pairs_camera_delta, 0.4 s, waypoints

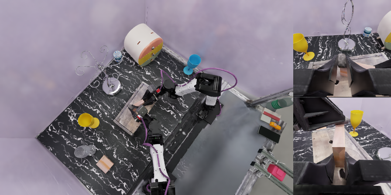R -35 40 912, -83 49 -25, -54 -81 23, 21. L -87 56 835, -74 -65 17, 68 -71 21, 22. Camera 1056, 1 -28 -96

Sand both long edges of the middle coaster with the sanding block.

R: position x=+0 y=+0 z=+0 rotation rx=+0.4 ry=+0.6 rz=-0.5 grip=-21 | L: position x=+15 y=-4 z=+16 rotation rx=-2.1 ry=+2.4 rz=+4.9 grip=-22
